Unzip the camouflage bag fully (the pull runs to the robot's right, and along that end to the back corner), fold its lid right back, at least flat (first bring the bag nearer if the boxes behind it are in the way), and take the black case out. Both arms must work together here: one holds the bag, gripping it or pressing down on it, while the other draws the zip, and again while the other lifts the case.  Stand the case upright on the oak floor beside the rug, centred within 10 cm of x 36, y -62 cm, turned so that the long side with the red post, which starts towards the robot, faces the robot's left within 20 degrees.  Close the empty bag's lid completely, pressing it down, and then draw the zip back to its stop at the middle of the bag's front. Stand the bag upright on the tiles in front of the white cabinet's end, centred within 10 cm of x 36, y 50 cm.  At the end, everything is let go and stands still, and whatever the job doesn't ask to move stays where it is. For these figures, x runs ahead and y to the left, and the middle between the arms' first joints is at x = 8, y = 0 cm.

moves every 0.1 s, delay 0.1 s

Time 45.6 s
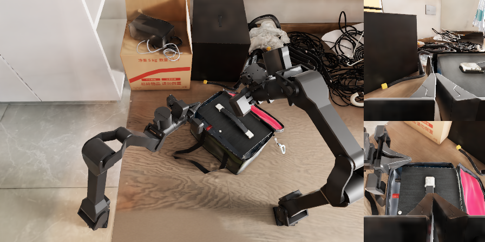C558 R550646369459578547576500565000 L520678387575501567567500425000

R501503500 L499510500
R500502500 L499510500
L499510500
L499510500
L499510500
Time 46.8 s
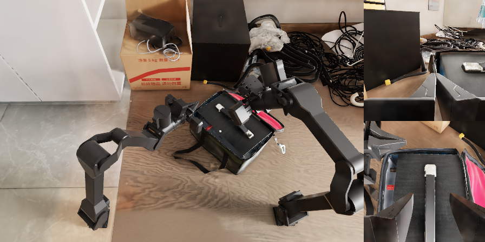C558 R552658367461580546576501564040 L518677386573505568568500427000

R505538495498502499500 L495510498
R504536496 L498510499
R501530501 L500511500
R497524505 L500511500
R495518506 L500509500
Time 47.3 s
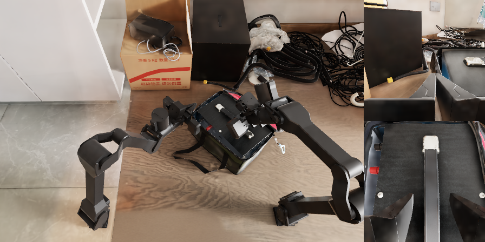C558 R554676366463581545578501563040 L517679386572503569569500428000

R496517505 L500507499
R497513504 L499506500
R498510503 L499506500
R499509502 L500506499
R499511501 L500506499
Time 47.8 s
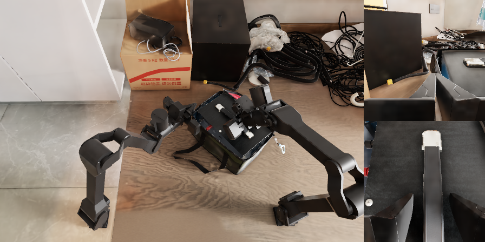C558 R552681368462580546578500563040 L517679386573502569569500427000

R500500500 L500500500500500500500
R500500500500500500500 L500500500
R500497501
R500498499 L500503500
L500503500
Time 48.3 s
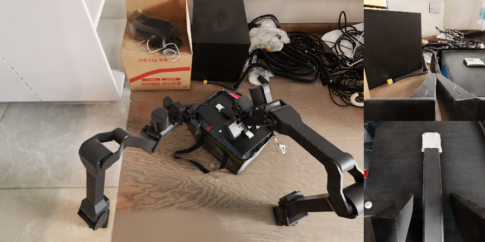C558 R552681368462580546578500563040 L517679386573502569569500427000

L500503500
L500503500
R500501501 L499508500499499502500
R499502502 L499513499498499503500
R499501501 L499512499498499502500
L499510500
R500501501500500500460 L499509499
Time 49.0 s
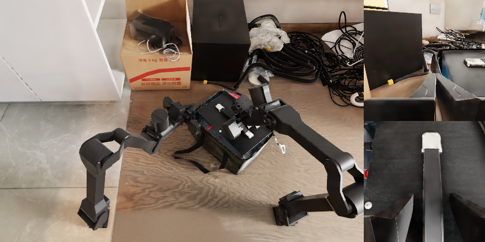C558 R552681368462580546578500563040 L517679386572502569569501428000

R500501501500500500460 L499508499
R500501500500500500474 L499509499
R500501500500500500485 L500508499
R500501500500500500485 L500508499
R500500500500500500485 L499509500
L499509500
L499508499
R500499500 L499508499
R500497500 L499509499498500502500
R500495500500498500490 L500508499
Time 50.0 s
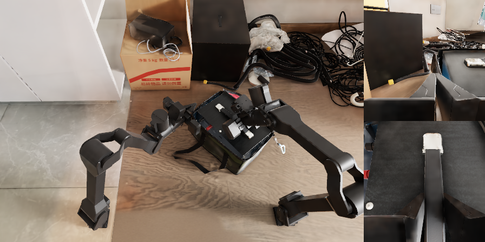C558 R552681368462580546578500563016 L517679386572501570570501428000

R500494500 L499509499
R500492501 L499509499
R500489501 L499508499
R500488500 L500508499
R500486501 L500509499
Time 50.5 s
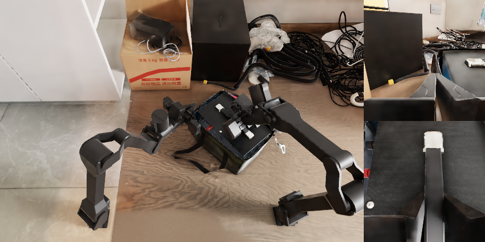C558 R552681368463582543577501564015 L517679386572502570570501428000

R499488502 L499509499
R498489502 L499508499
R498489503503499502490 L499509499
R498489503503499502490 L500508499
R498489503503500502490 L500509499
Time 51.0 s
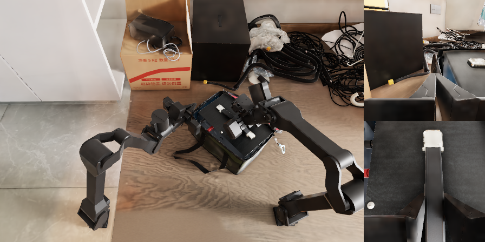C558 R553681367464584541577502564015 L517679386572502570570501428000

R498489503503500502490 L500509499
R499490503503500501490 L499508499
R499493502 L499509499
R499496501 L499509499
L500508500
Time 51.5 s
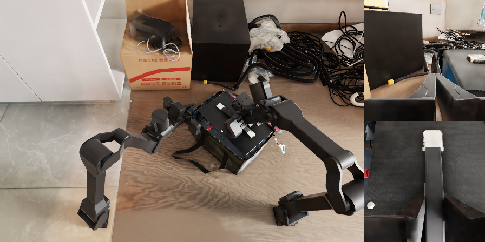C558 R552679368463583542576501564015 L517679386572502570570501428000

L499508500
L499508499
L500509499
R500492500 L500509499
R501485500 L499508499
R500481500 L499508499
R500482500 L499509500
R500477499 L499509499
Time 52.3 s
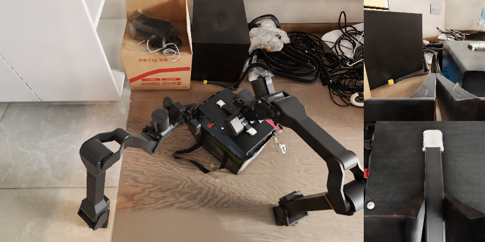C558 R552673368463582543576501564015 L517679386572502570570501428000

R501473499 L500508499
R501470499 L500509499
R501469499 L499509499
R501470499 L499508499
R501469499 L499508499
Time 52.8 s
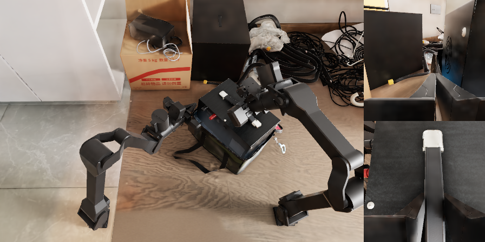C558 R553659368463582543577501564015 L517679386572502570570501428000

R501470499 L499509499
R501469500 L500509499
R501470500 L499509499
R500471499 L499508499
R500474499 L499509499
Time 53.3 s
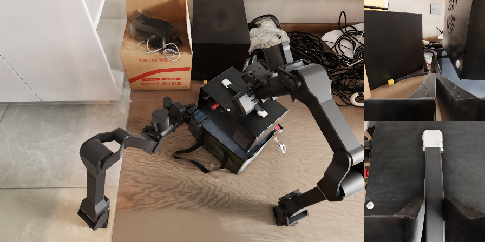C558 R553643368463582543577501564015 L517679386572502570570501428000

R500479499 L499509499
R501490500 L499509499
R500498500 L499508499
R500502500 L500509499
R500502501 L499509499
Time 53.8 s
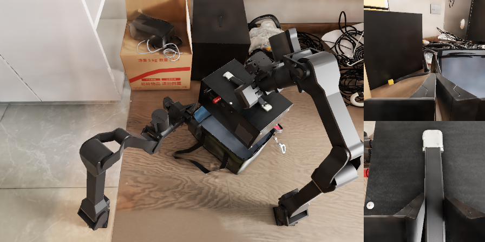C558 R553636368463582543577501564015 L517679386572502570570501428000

L499508499
L499508499
L499508499
L500509499
L499509499
L499508499
L499509499
L500508499
L499508499
R507500500500502500490 L499508499
R515500501500504500490 L499509499
R532500501500509500490 L499509499
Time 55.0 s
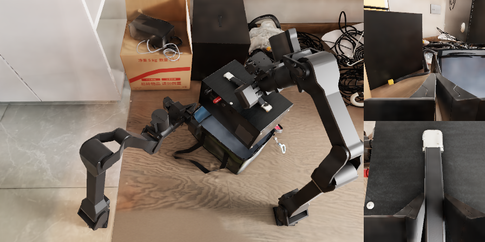C558 R554636368463583543577502563015 L517679386572502570570501428000

R545500502500513500490 L499508499
R552500502500515500490 L499509499
R554500502500516500490 L499509499
R553500502500516500490 L499509499
R553500501500515500490 L499508499
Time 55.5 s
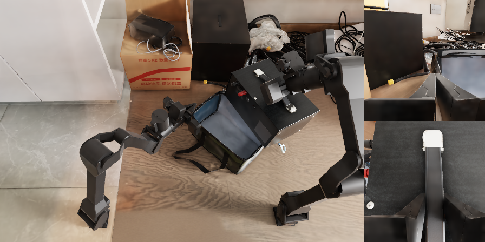C558 R578636370475582551590501543015 L517679386572502570570501428000

R553501501500515500490 L499501497497500503500
R553501501500515500490 L500491494496500504500
R553503500500516500490 L500484494496500504500
R552503500500516500490 L501478493497500504500
R551505499500513501490 L503480496494500507540
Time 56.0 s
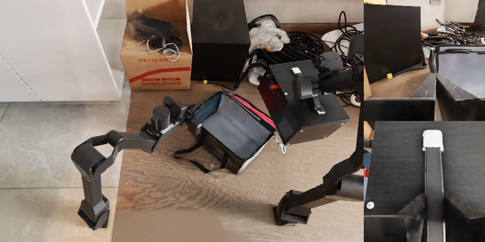C558 R606636370490582556599501516015 L517677384572510569569500428000

R552506498500510501490 L504488499489500512540
R552508496500509500490 L505494501485500516536
R552510496500509500490 L504498501482500519514
R551511495500509500490 L503501502481500521500
R551511495500509500490 L504501502481500521500
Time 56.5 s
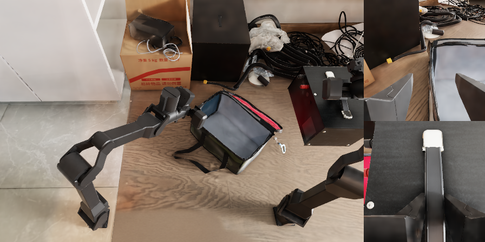C558 R632640369500582557600502498015 L519672384565543563569500428045

R549513495500509501490 L505502502481500521500
R547515495500509501490 L505502502481500521500
R538521496500507500490 L504502502483500518500
R531525497501506500490 L503501502486500516500
R521531497501503501490 L502501501491500511500
